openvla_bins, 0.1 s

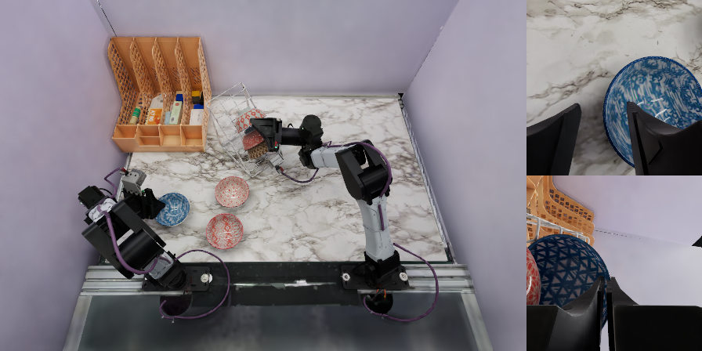R -33 -169 953, -100 -6 -8, 9 -14 -99, 5. L -358 89 984, 41 -36 84, 91 18 -37, 50. Camera 961, 0 -49 -87

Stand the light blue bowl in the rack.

129 130 131 127 128 128 0 128 128 128 128 128 128 127
